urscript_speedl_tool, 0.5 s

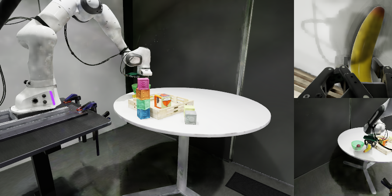R -34 333 1268, -5 100 2, 41 0 91, 51. Camera 355, 0 26 97, 100 0 0

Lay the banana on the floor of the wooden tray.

speedl(in_tool([0.000, -0.001, 0.000, 0.01, 0.00, -0.01]), a=5)
rq_move(254)
